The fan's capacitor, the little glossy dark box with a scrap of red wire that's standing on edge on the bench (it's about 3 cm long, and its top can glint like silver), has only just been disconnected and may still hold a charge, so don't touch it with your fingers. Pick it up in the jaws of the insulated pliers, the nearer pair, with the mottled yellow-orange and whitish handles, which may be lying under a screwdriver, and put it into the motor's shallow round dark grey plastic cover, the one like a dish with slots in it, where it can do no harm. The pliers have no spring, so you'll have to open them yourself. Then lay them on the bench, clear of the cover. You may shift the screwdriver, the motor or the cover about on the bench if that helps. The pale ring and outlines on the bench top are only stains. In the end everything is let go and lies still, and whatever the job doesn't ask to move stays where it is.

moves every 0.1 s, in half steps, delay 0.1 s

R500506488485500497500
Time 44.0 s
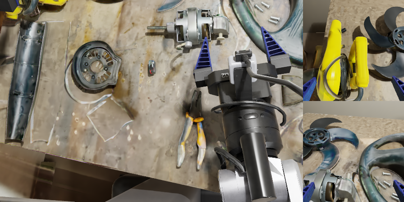C577 R504677299486527595599503513104e520628171 L395649325512560579599501484103e384643219

R497512476469500496500
R496506472464500495500
R496504472466500495500
R498506472466500495500
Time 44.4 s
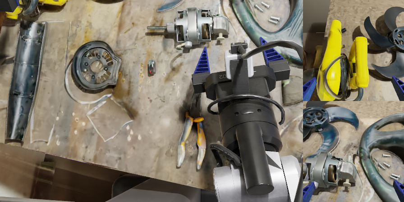C577 R503681293488548587599502513104e521627171 L395649325512560579599501484103e384643219

R497506474466500495500
R497504476466500495500
R497504476467500497500e529522549
R495504476467500497500e531524559
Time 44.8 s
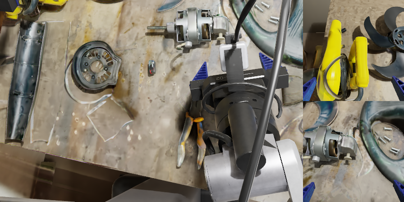C577 R503684287490570570599502512104e523630176 L395649325512560579599501484103e384643219

R493506475466498495500
R491504477466498495500
R491506477466500495500
R489506478466500495500
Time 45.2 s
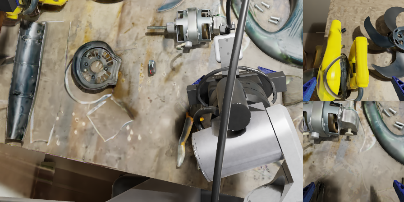C577 R502686280493587549599501512104e526635189 L395649325512560579599501484103e384643219

R488508474464500495500e513516585
R487508474466500495500e518508586
R491510475466498493500
R479516459473506497466
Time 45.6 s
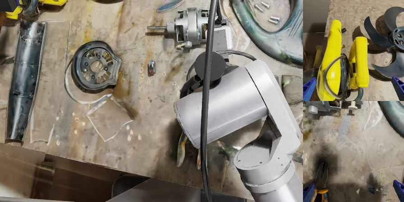C577 R499688274496597525599501511104e528638206 L395649325512560579599501484103e384643219

R478518452483512497466
R470520445485510499480e528486519
R469518449487510499461e520490518
R461518449490512500464
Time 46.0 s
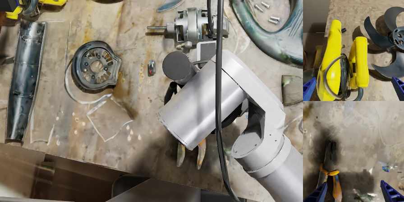C577 R494691264499599512600501502064e536635214 L395649325512560579599501484103e384643219

R459518449490512500477
R472512465494508501495e504496511
R480510473494504501464
R482508473494506499464
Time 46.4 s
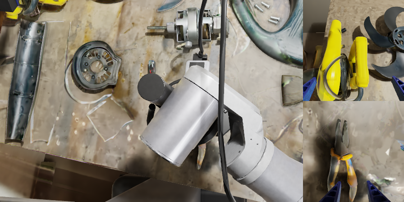C577 R487694256499600506600502494028e536635216 L395649325512560579599501484103e384643219

R478508474494506499479
R483508477496506499500e510492520
R486506482e517488525
R494506489498500500500
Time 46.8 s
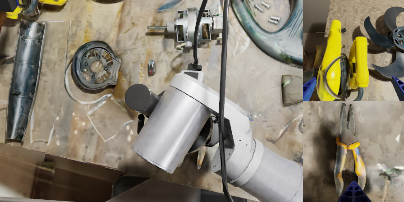C577 R483695251499600502599501489000e535635218 L395649325512560579599501484103e384643219

R492504489498502500500
R494504489498504498500
R491506486e514488528
R493506487498504500500e521484534
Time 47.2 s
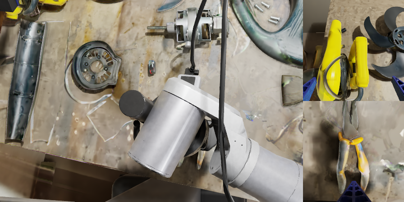C577 R481696249499600501599501487000e536635219 L395649325512560579599501484103e384643219

R501502496
hold
hold
hold
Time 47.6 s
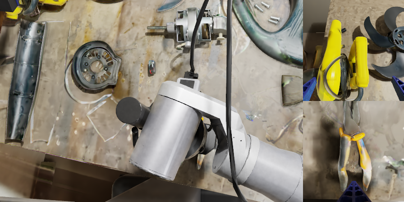C577 R480697247499600501599501486000e538633223 L395649325512560579599501484103e384643219

R500530492
R498558482498502498500
R503560477
R500550488e504498501
R499546494e506496507
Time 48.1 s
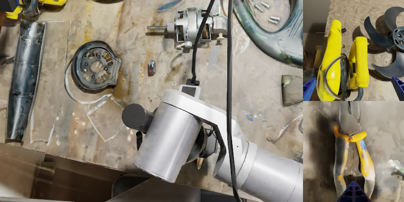C577 R480706245499600500599501485000e538634221 L395649325512560579599501484103e384643219

R506528499500500500540
R504510499500502500540
R504502499500500498538
R500500500500500500519
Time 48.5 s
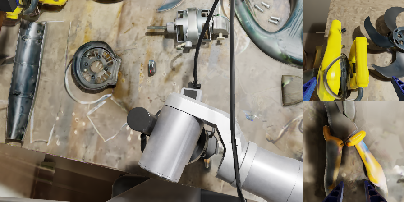C577 R480711244499600500599501485029e539633221 L395649325512560579599501484103e384643219

R498500500500500500507
hold
hold
hold
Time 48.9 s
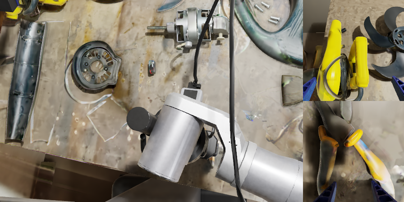C577 R480711244499600500599501485047e538633221 L395649325512560579599501484103e384643219

R493474507504506499490
R489448515508512498490
R480460522512518500493
R479486525512522498500
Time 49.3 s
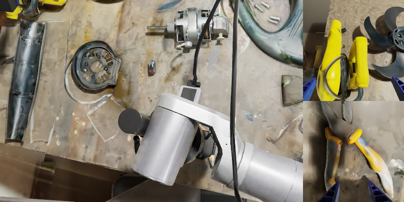C577 R480706245501600502598500480039e538634222 L395649325512560579599501484103e384643219

R483496516509520496500e485506515
R493498506504510499500e498496521
R498500509504506499500
R496500511505510497500
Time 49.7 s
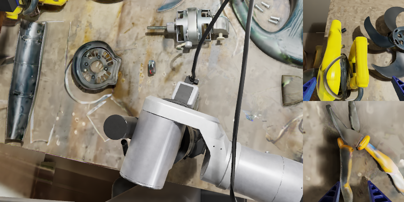C577 R476704249502600509595501467037e535635224 L395649325512560579599501484103e384643219

R490498510505510497500
R492498510505510497500
R492500510506510499500e493498518
R493500507504508499500e499496523
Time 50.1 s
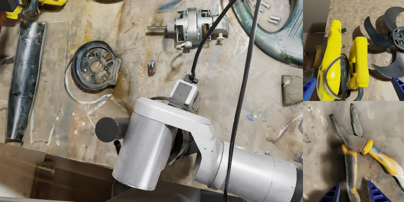C577 R474704252505599513592501460037e532636224 L395649325512560579599501484103e384643219

R501500506
hold
hold
hold
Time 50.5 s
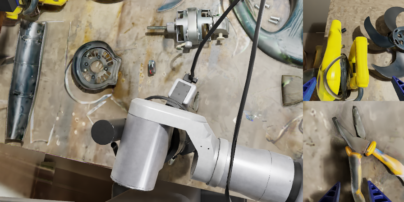C577 R473704253505599514590502457037e532635226 L395649325512560579599501484103e384643219

hold
R504516497500496498500
R504534497502492498500
R502536500
R502530498
R502516498498500500462
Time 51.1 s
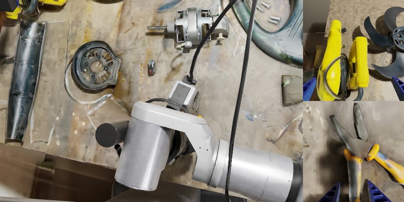C577 R474709253506599515592501460037e532635226 L395649325512560579599501484103e384643219

R500504498498500500462
R498500500500500500477
R500500500500500500483
R500500500500500500483
